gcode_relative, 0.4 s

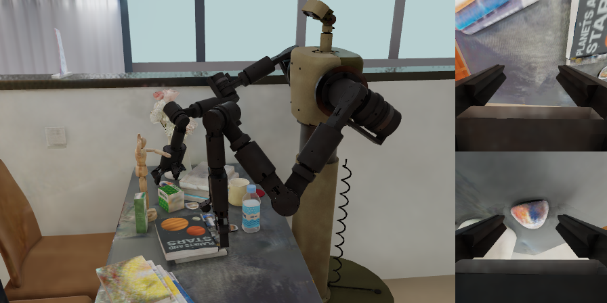R 573 -265 23, 23 -40 -88, 87 50 0, 76. L 394 422 142, -6 0 -100, 4 -100 -1, 78. Camera 492 1494 791, -10 -93 -34, -99 10 0

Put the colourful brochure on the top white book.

T1 G91 G1 X0.6 Y0.0 Z-3.5 A0.0 B0.0 C0.0 S77.6
